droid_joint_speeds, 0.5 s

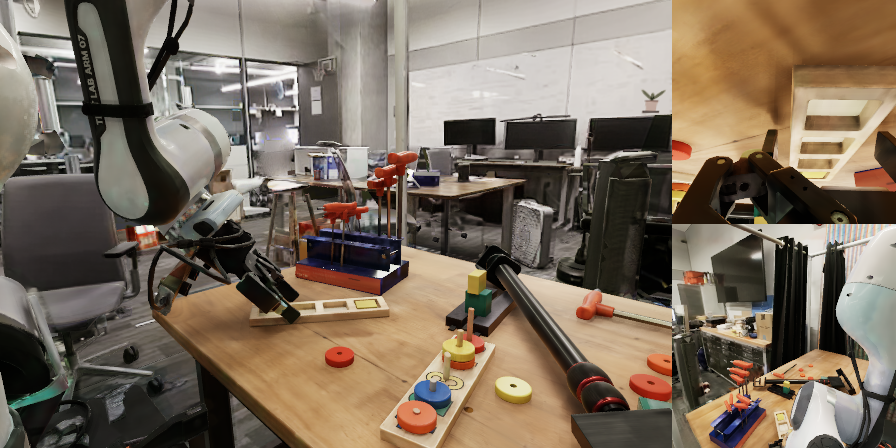R joints 26 12 14 -148 -85 136 150, 402 198 16, 56 -38 -74, 55 83 -1, 69. Camera 65 -308 277, 63 75 -21, 76 -65 -2

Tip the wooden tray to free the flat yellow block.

[-0.01, -0.08, 0.02, -0.04, 0.05, 0.00, -0.05, 0.83]
